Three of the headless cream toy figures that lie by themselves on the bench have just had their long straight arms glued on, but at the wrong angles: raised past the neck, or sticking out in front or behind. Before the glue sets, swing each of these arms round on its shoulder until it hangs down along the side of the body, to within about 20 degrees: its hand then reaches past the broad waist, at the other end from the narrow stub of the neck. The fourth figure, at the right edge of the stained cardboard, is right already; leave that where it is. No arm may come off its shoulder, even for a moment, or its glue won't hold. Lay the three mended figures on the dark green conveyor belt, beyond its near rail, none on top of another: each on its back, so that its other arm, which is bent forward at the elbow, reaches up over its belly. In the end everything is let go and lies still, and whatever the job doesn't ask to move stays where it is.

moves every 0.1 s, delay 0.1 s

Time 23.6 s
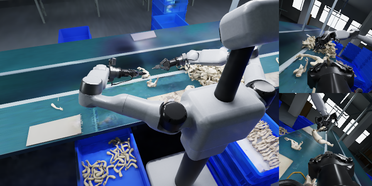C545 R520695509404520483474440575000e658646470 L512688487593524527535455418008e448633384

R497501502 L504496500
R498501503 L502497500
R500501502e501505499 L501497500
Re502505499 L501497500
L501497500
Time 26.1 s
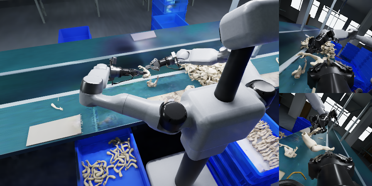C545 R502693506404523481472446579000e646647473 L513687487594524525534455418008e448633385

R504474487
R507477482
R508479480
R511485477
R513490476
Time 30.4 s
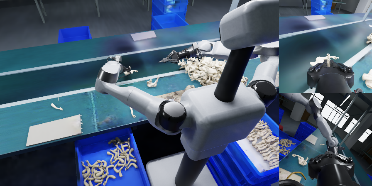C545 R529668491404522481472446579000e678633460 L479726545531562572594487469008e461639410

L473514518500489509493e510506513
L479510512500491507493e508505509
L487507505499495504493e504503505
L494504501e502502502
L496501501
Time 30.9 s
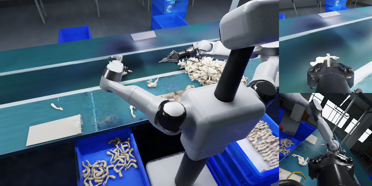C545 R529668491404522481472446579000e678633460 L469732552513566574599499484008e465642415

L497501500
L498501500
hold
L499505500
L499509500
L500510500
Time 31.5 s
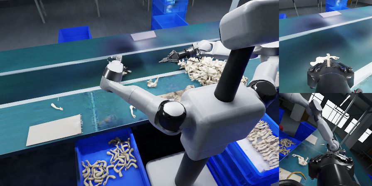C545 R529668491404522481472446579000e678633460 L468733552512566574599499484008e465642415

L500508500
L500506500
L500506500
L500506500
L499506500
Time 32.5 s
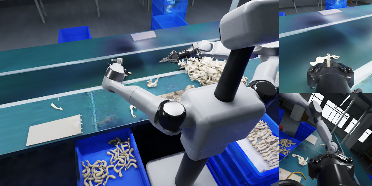C545 R529668491404522481472446579000e678633460 L468738552512566574599499484008e467644417

hold
L499500501501500501533
L500500500501500501533
L500501499500500500526
L500501499499500500508
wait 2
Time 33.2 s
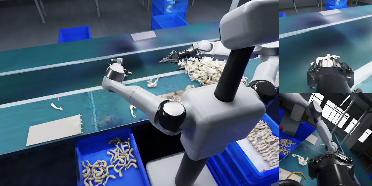C545 R529668491404522481472446579000e678633460 L468738552512566574599500484039e466643416

hold
L499492491
L497483481
L496469478
L498462480
L501454485
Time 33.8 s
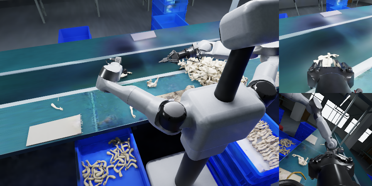C545 R529668491404522481472446579000e678633460 L466730546511566574599500485039e461637410

L500451487
L500468493
L501488498
L502502498
L500502499
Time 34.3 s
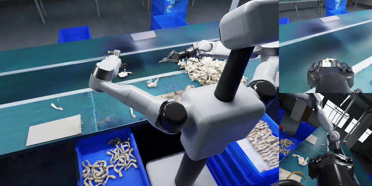C545 R529668491404522481472446579000e678633460 L466715542512565575599500484039e457628403

L500502499
hold
hold
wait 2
L501499499501502500500e499499499
L505495497502506501500e498496496
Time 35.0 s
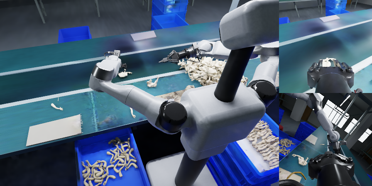C545 R529668491404522481472446579000e678633460 L467715541512566574599500484039e457628402

L509491493504511503500e497492493
L514487487505516504500e497487490
L519489476504521504500e496484487
L522493464502525505500e496483485
L523498451500529506500e495483483
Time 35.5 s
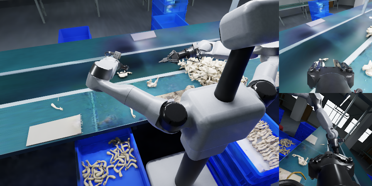C545 R529668491404522481472446579000e678633460 L474712534530563572590507457039e455623398

L522504438498531506500e496483482
L517511426495531506500e496483481
L512515416492530505500e496484481
L506516414491529505500e497486481
L499515417491526505500e497488483
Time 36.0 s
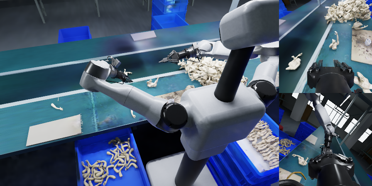C545 R529668491404522481472446579000e678633460 L485717497556571542552509415039e454616390

L496512427491521504500e498490485
L494508443492516503500e499493489
L496503466495509501500e499496493
L498500487499503500500e500498497
L500499497
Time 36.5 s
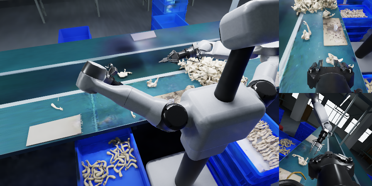C545 R529668491404522481472446579000e678633460 L483722469561578515525499403039e453612384

hold
hold
hold
L509509500502499503493
L516518499503499505493
L521519493502499504495
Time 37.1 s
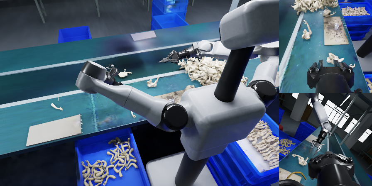C545 R529668491404522481472446579000e678633460 L484724469558580517526502403036e453611383

L513511495
L510508498
L507510502
L508512501
L507510501
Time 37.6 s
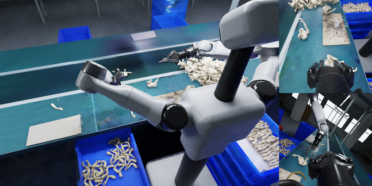C545 R529668491404522481472446579000e678633460 L490730469556581519527504404033e453611384

L506507502
L505506501
L505505501
L504505501
L504505501
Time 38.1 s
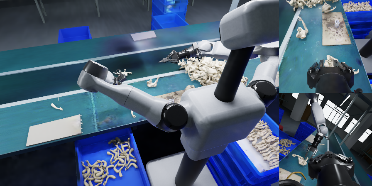C545 R529668491404522481472446579000e678633460 L492733469556581519527504404033e453613386

L504505501
L503503501
L502501501
hold
hold
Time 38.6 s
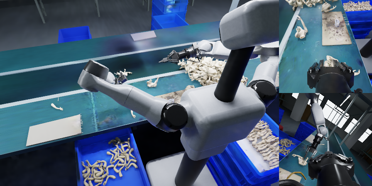C545 R529668491404522481472446579000e678633460 L493735469556581519527504404033e453613387

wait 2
R494498503499503501500 L500500500500500500468
R488496506498506502500 L500499500500500500468
R485496506497507502500 L500499500500500500479
R485496506497507502500 L500500500500500500487
R486496507497507502500 L500500500500500500488
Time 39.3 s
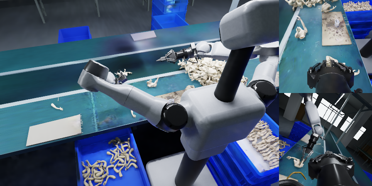C545 R525667494403519488480447583000e677634461 L493735469556581519527504404013e454613387

R486497507497508502500 L500500500500500500488
R487498507497508502500 L498485500
R487498506497507502500 L497471500
R488499507497507501500 L497466508500492499490
R489500507497507501500 L497470514500485497490
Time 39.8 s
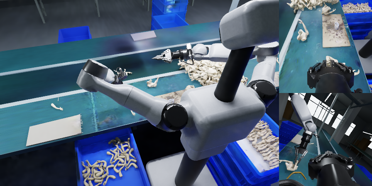C545 R518665498401516502493451587000e674634462 L493728470555581520529504404013e453611384

R489500507498507501500 L499479516501482495490
R490502508498508500500 L499485517501482495490
R491502507498508500500 L501488515500482495490
R492503507498507500500 L501487517500482496490
R493504507498507500500 L502487517500482496490
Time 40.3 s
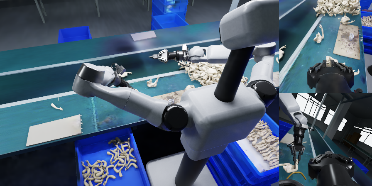C545 R513666503402516515506455589000e671635464 L491719479552577538558501419013e452609376

R494504508498508500500 L502486518501482495490
R495505506498508500500 L502487517501482495490
R495505506498508499500 L501487517500482495490
R496506506499507499500 L503486517500482495490
R497505506500507499500 L502486518501482495490
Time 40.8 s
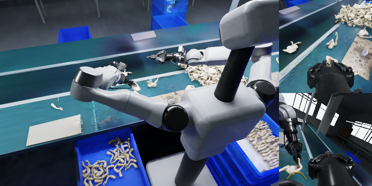C545 R511669508406517529519457588000e668636466 L490712489541573555582496443013e451610371

R499507506499508498500 L503487517501483495490
R499507505499508498500 L502487517500482496490
R500507504500507499500 L503488516500482496490
R501508505500507498500 L505488516500483495490
R502508505500508497500 L504489517500483495490
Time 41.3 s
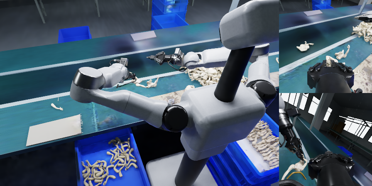C545 R510672511411520542530457585000e665637467 L489706499525570567596489474013e451610371

R502507504501508498500 L503488518500483496490
R503507502501507498500 L503488517501483496490
R504508502501507497500 L503488518501483496490
R505507502502507497500 L503489517500482495490
R506507501502507497500 L504487518500482495490
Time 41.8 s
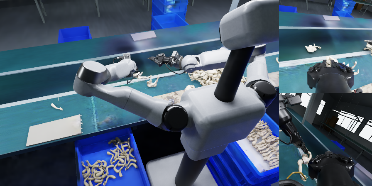C545 R512675514419523554540453579000e662638469 L488700508507568573598482508013e453608378

R507508501502507496500 L504487518501483496490
R507507501502506496500 L502488519501483496490
R507506500502505496500 L501489518500484496490
R507506500502505497500 L501490516500486497490
R505505499501504498500 L501491513501489498490e503507516
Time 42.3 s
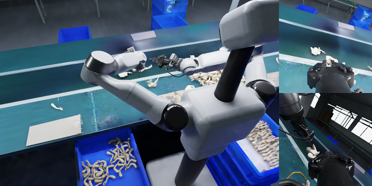C545 R516678516428525565546447572000e659638470 L489694516489568573589474538013e458605389

R502504499 L501496507501494499490e497513507
R502503500501502499500 L501498506500495498490
R503502501e496494501 L499497506500494498490
R503503500500502498500e496492501 L500495507501495498490
R503501501 L500496506501495499490e497514506
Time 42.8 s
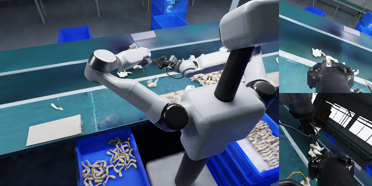C545 R518680516431526568548446569000e657638470 L489691520482568571583472548013e459607395

R501500500501501499500 L499497505500495499490e495518506
R502501501501502499500 L502498505500496498490
R502502500 L500497505500496498490
R502502499501501499500 L500498504500497499490
R502501500e497494501 L500499503e497511502
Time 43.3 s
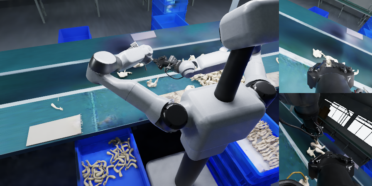C545 R519679516434526570548444567000e656637471 L489690522477568570579471554013e459611397

Re498494501 Le496512500
hold
hold
hold
hold
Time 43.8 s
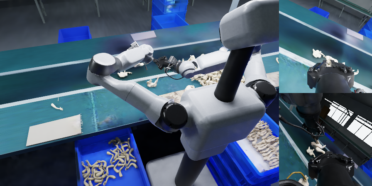C545 R519680516434526570548443567000e655635471 L489690522477568569578470555013e458614398

R498501508493500501500
R495503516485500502500
R491499524491501503500
R487502524498501502500
R484511519
R485512520
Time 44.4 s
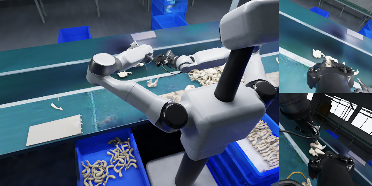C545 R514682522433534566549454574000e653635471 L489690522477568569578470555013e458614398

R491515519
R495518517
R502523512
R505526507
R504529501
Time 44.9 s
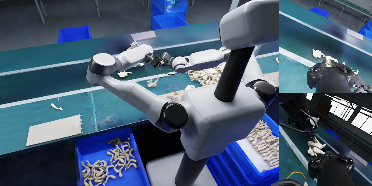C545 R510690529433533566549454574000e648639473 L489690522477568569578470555013e458614398

R501528499
R495525494e488504502
R492524492e485503503
R489520489
R487518490
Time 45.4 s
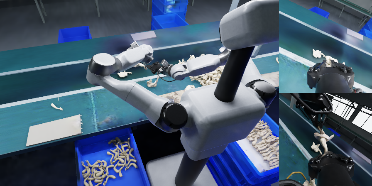C545 R508702526433534566549454574000e643643474 L489690522477568569578470555013e458614398

R484514486
R482510486e477499502
R482504486e477494502
R482498487
R484493489
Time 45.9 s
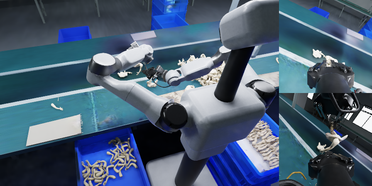C545 R500707519433534566549454574000e633645474 L489690523477568569578470555013e458614398

R485490489
R487488492
R489487493
R492489495
R494490496e494491500
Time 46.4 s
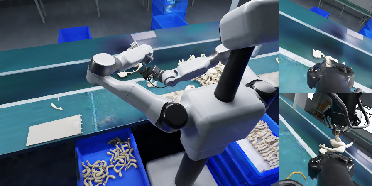C545 R494703514433534566549454574000e628644475 L489690523477568569578470555013e458614398

R508495490e505492500
R521500483
R517504486
R513494486
R517483485
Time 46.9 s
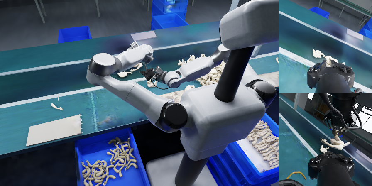C545 R499702509433534566549454574000e632641475 L489690523477568569578470555013e458614398

R515472487
R508466489
R502476495
R500491498
hold
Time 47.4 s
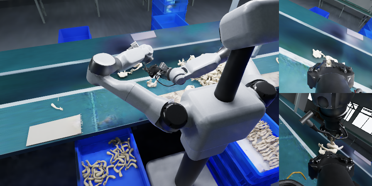C545 R504691504433534566549454574000e637635474 L489690523477568569578470555013e458614398

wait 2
L501500507501501501490e501502504
L503502525502504503490e506507515
L509507547503509505490e513514530
L514514563503512506490e520522541
L517524568501513506490e526530546
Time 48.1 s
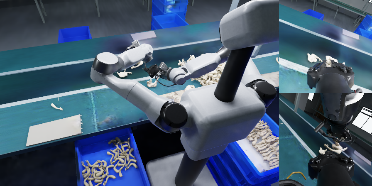C545 R504691504433534566549454574000e637635474 L491691536480565574585473546013e462618406

L521534565500513506490e530537547
L522542556499511506490e532540542
L522546543497510504490e531539535
L518541529496508502490e526533525
L508526516498503501490e517521514
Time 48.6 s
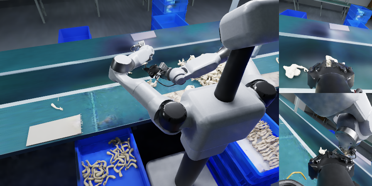C545 R504691504433534566549454574000e638635474 L503709563491565576595483526013e475634425

L502511507e507509506
L502502503
L502498502
L502498501
L502499501
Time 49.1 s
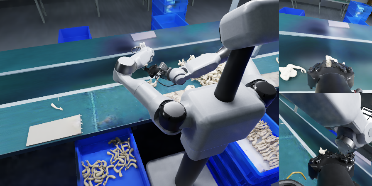C545 R504691504433534566549454574000e638635474 L504714565491566575596484525013e479639428

L502499501
L502499501
hold
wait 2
L500511500
L500522500
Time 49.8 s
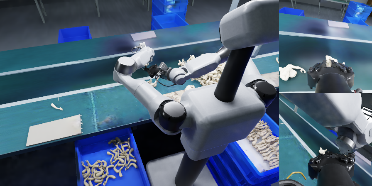C545 R504691504433534566549454574000e638635474 L504714566492565575596484525013e479639428

L500532498
L499522498
L498509498
L498500500
hold
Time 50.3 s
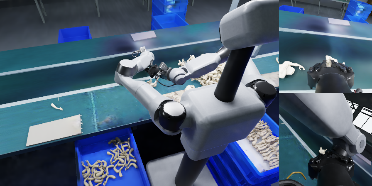C545 R504691504433534566549454574000e639635474 L505722566492565575596484525013e480643429

R514501498506497496500
R527503496511494492500
R534506495513493490500
R533505493513492490500
R532507495513492489500
R531507497514492489500
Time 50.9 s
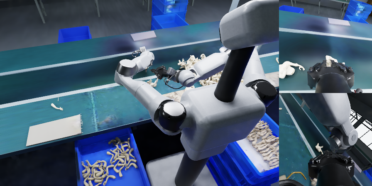C545 R518692503431530565534433566000e648629472 L505722566492565575596484525013e480643429

R528508502513493490500 L499504500
R527509506513493490500 L499507500
R524509512514493490500 L500513499e504500503
R523511517513493490500 L502518499e506502504
R520512524513493490500 L501519499
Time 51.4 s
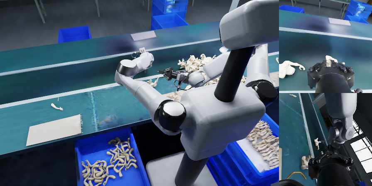C545 R530696505426526562512414550000e657621468 L504725566492565575596484525013e481644430

R519511530514494490500 L500518499499501500490
R515511531513494491500 L500519498
R512510528511495492500 L501516499
R509508524509497493500e500500500 L502513499
R505504514505498496500e502502500 L502508500
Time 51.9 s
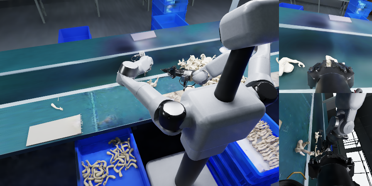C545 R538702517423525559493405531000e657617467 L504732566492566575596484524013e483646431

R505504512504499497500 L501506500
R504504511505498497500 L501505500e504497503
R505505512504498497500 L502506499e505496503
R504504510503498497500 L501504499
R503503508503498497500 L501502500
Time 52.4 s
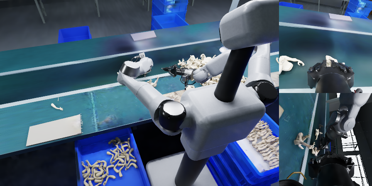C545 R540704522423524559487404523000e657617467 L504735565492566575596484524013e484647431

R502502507503499498500 L501502500
R502502507502499499500 L502503500
R502502506502499499500 L502504500
R502502506502499498500 L502504499
R501502505502499498500 L502504499
